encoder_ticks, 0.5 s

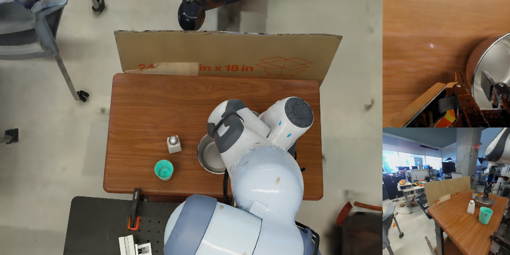R joints -25 29 8 -128 18 148 -43, 493 -110 41, -5 27 -96, -17 95 27, 28. Camera 185 -20 1291, 28 3 -96, 12 -99 0
1758,2383,2142,592,2249,3729,1554,28

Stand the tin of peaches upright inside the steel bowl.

1755,2336,2135,578,2244,3694,1556,28
